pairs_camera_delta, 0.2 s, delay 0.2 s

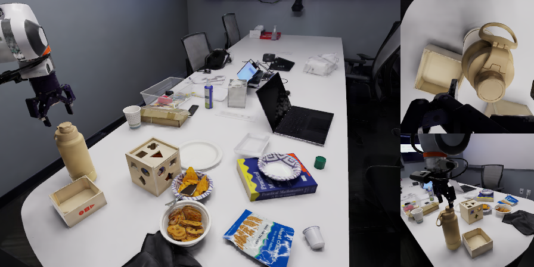R -476 -45 799, 5 85 52, 37 -50 78, 87. Camera 641, -4 -85 -53

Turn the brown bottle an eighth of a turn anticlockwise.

position x=+4 y=+28 z=+19 rotation rx=+0.4 ry=-0.3 rz=+0.5
